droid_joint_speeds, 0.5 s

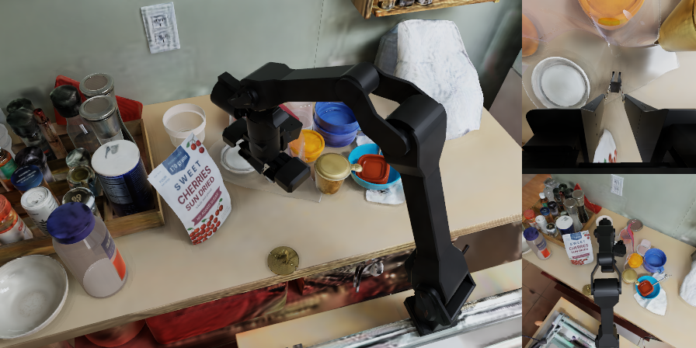R joints 32 117 87 -58 6 92, 339 194 41, 8 -7 -99, -86 -50 -4, 27. Camera -194 347 712, 62 -16 -77, -25 -97 0

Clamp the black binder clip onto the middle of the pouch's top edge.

[-0.13, 0.04, 0.06, -0.06, -0.16, -0.12, 0.69]
